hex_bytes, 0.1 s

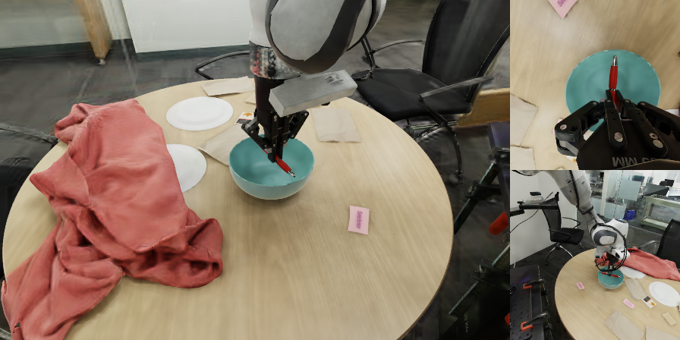R 35 364 470, 1 100 -1, -87 0 -49, 11. Camera 447, -1 65 76, 100 1 0

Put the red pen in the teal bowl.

7FC7FF83F800800800FE3
